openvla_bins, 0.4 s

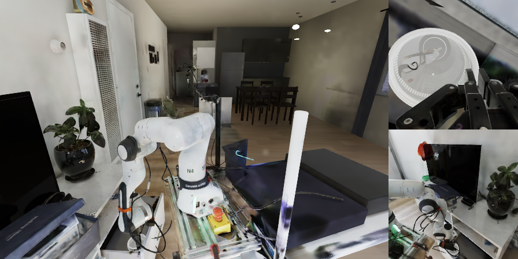R -339 707 1159, 5 97 24, 45 19 -87, 11. Camera 1247, 0 -95 -33

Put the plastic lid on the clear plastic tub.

128 128 128 128 128 128 0
